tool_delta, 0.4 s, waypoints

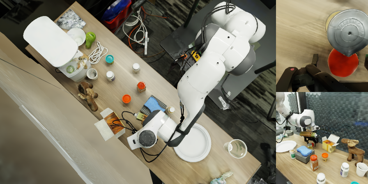R 36 1147 -33, 0 100 1, 92 0 -38, 72. Camera 1165, 0 98 19, 100 0 0

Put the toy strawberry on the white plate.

R502502500499500500501
